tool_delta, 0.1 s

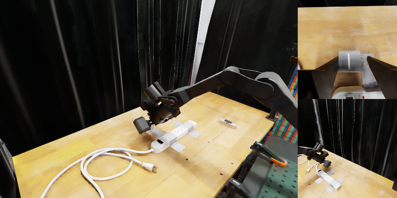R 11 449 620, -38 80 47, 77 -1 64, 53. Camera 513, 1 45 89, 100 -3 0

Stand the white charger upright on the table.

R499501497500498501493
